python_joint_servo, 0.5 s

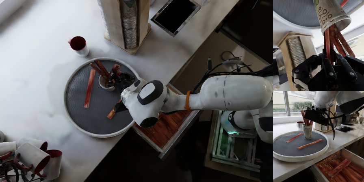R joints 22 10 -15 -116 -81 137 137, 703 -23 204, 61 -62 -50, 79 49 36, 17. Camera 524 262 1131, 6 -23 -97, -97 -26 0
arm.servo_j([0.392, 0.182, -0.265, -2.019, -1.405, 2.399, 2.387])
arm.gripper.move(0.017)

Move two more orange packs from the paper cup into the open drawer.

arm.servo_j([0.403, -0.048, -0.247, -1.966, -1.193, 2.269, 2.035])
arm.gripper.move(0.000)
